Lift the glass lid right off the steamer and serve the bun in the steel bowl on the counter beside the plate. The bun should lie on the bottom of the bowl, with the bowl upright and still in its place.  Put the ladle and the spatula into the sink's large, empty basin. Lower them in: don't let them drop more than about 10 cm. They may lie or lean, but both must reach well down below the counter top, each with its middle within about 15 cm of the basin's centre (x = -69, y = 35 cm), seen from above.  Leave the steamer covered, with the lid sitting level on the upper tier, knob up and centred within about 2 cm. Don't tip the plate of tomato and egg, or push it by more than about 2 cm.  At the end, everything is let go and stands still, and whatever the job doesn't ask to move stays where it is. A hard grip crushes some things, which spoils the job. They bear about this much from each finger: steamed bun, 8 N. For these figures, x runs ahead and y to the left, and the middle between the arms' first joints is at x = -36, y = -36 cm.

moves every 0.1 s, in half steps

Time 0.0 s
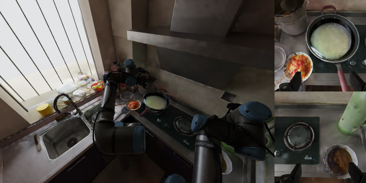C538 R633640338531588536576500435087 L513642448532588535575499434087

L502502523499498501478
L506502547497498503478
L510504589496496504480
L514506614494496506500
L518508635494494506500
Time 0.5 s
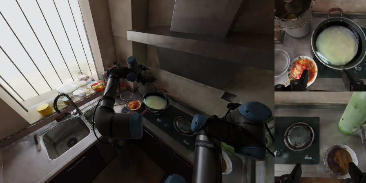C538 R633640338531588536576500435087 L515643464529590532577499436065

L518508638493494507500
L518508641493494507500
L518510641493494507500
L519510642494494506500
L519510642494494506500
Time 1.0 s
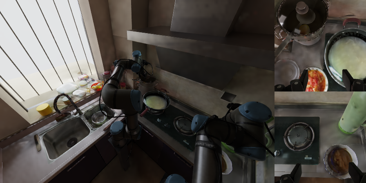C538 R633640338531588536576500435087 L519645497523593529580499440065

L520512641494494506500
L523516638493494507500
L528522637494496506500
L532524635496496504500
L536532631
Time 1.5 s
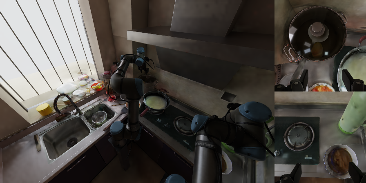C538 R633640338531588536576500435087 L525649529518595526582500443065

L542536628
L540538611
L536534596
L525526567
L520518550
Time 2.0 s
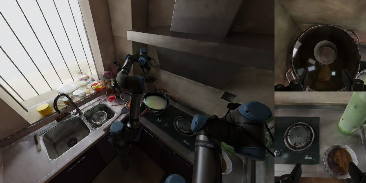C538 R633640338531588536576500435087 L532656551518595526582500443065

L511510523
L504506510
hold
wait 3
L510522504496500501500
L520542509494500503500
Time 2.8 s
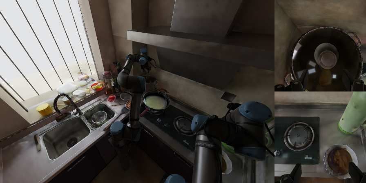C538 R633640338531588536576500435087 L534659554517595524582500443065

L528562512493500504500
L528566512496500504500
L522562512
L518554510
L511546509
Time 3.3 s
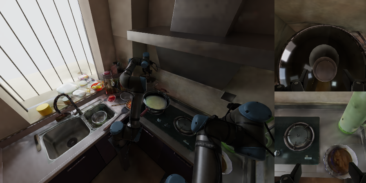C538 R633640338531588536576500435087 L539672556515596522582500443065

L508542509
L504526504
L503512503
hold
hold
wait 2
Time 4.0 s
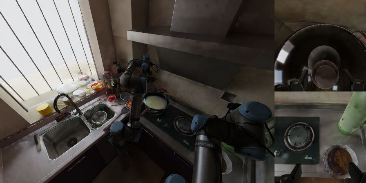C538 R633640338531588536576500435087 L539676557515596522582500443065

L501500499499500501460
L501500499499500501460
L500500500499500501460
L500502500500500500460
L500500500500500500462
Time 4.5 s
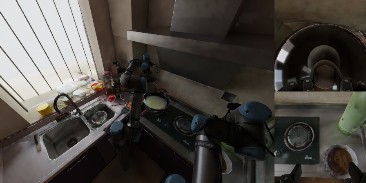C538 R633640338531588536576500435087 L540676557515597521582500443038

L500500500500500500461
L500500500500500500461
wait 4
L500478497
L500454494
L500432483
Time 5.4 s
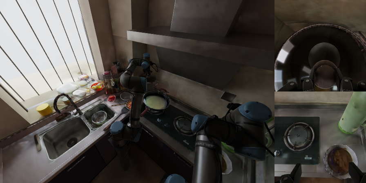C538 R633640338531588536576500435087 L539672556514597521582500443038

L499426473501502499490
L499444441503506497490
L497464415503510497490
L496486380504512496490
L496492363506514497490
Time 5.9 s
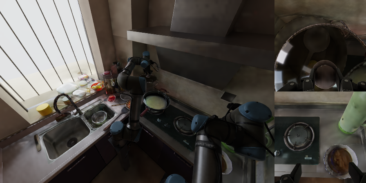C538 R633640338531588536576500435087 L539664538518596521579499438038

L512500350506512497490
L524502353506512497490
L549508360504510496490
L560510366503510497490
L581514376501506499490
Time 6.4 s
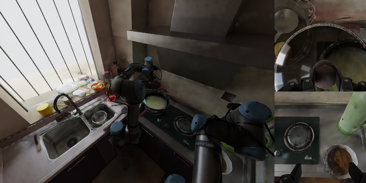C538 R633640338531588536576500435087 L548667506521595522573499432038

L588514383
L598516388501502499490
L599516389
L600518391501504499490
L599518392
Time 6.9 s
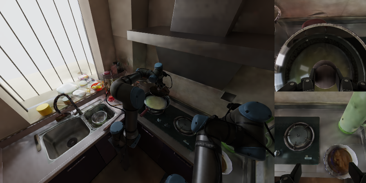C538 R633640338531588536576500435087 L570672480522595522571499430038

L600518391
L602518392501502501490
L602520392
L600520394500504500490
L600518394
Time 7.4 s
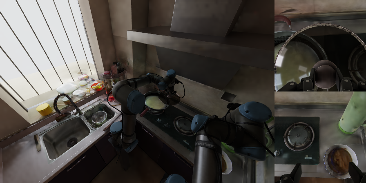C538 R633640338531588536576500435087 L593677455522595521570499429038

L600520394501504499490
L602520392
L603518394
L602524395500502500490
L600530394
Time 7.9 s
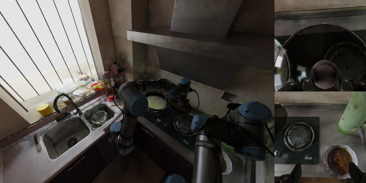C538 R633640338531588536576500435087 L617683430523595521569500427038

L593550398500504500490
L589562402
L566594424
L548614440
L522620465
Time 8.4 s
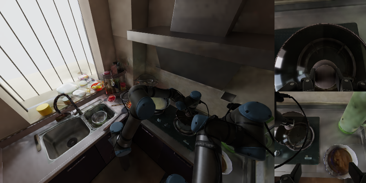C538 R633640338531588536576500435087 L633703411523595521568499426038

L513610473
L505580487
L504558490
L503526497
L501510499
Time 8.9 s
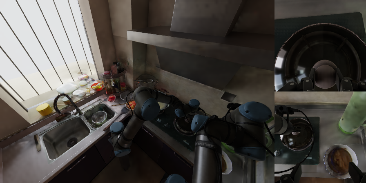C538 R633640338531588536576500435087 L634718408523595521568499426038

hold
hold
L500512500
L499524499501502501490
L499532499
L500530500
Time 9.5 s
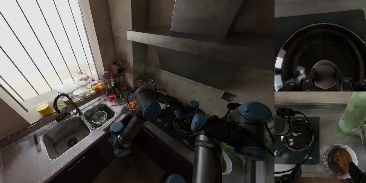C538 R633640338531588536576500435087 L634722408523595521567500426038

L500518500
L500508500
hold
hold
L500500500500500500515
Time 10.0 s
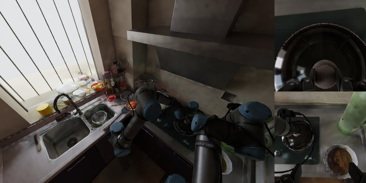C538 R633640338531588536576500435087 L634724408523595521567500426038

L500500500500500500515
L500500500500500500515
L500500500500500500510
hold
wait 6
L496474501
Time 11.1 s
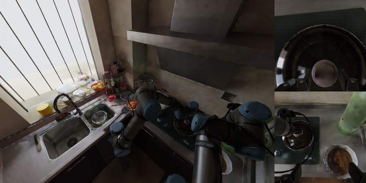C538 R633640338531588536576500435087 L634723408523595521567500426053

L490448501
L474404511
L460382522
L432382548
L413400566
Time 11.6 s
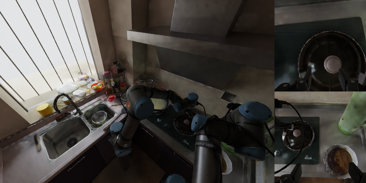C538 R633640338531588536576500435087 L625702414523595521567501426053

L399420582
L396426585
L393434588
L394436589499500501500
L394440592498502504500
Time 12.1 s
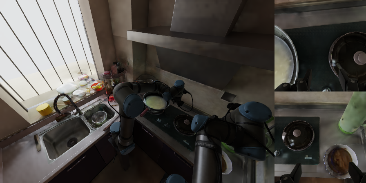C538 R633640338531588536576500435087 L601686434522595521567501426053

L394444595498502507500
L393450599500504508500
L394450601500504508500
L396452602498506510500
L397454603498506510500
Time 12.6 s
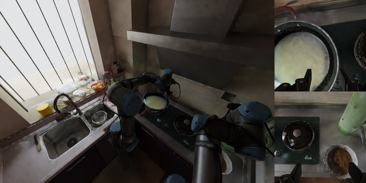C538 R633640338531588536576500435087 L577674457516597519564505423053

L397458606497506511500
L397458606500506511500
L395460605498506513500
L395464605498506513500
L395464608498506513500
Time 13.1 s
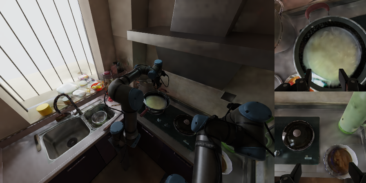C538 R633640338531588536576500435087 L553665481508598518559510420053

L397462606498506513500
L395464608498506513500
L395464608497506511500
L395472611498506510500
L398474611498504510500
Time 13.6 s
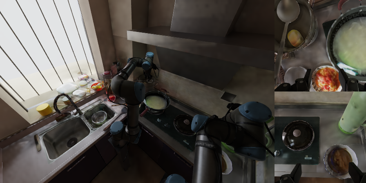C538 R633640338531588536576500435087 L529657506500599516554514417053

L400488612500504508500
L402496615498502507500
L412508605
L425512596
L447514567
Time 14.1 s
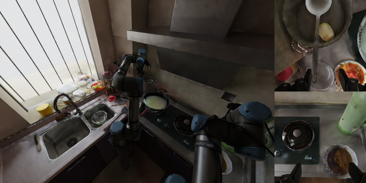C538 R633640338531588536576500435087 L510657530496599516552516416053

L462512550
L482506522
L491502511
hold
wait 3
L500522503
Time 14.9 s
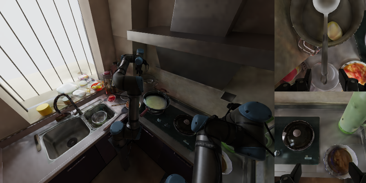C538 R633640338531588536576500435087 L506658535496599516552516416053

L500542506
L500568508
L500576508
L500572508
L501560507
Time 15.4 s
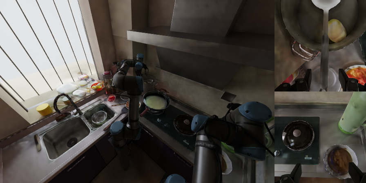C538 R633640338531588536576500435087 L506672536496599516552516416053

L498550507
L498550507
L498544507
L500540506
L499522501
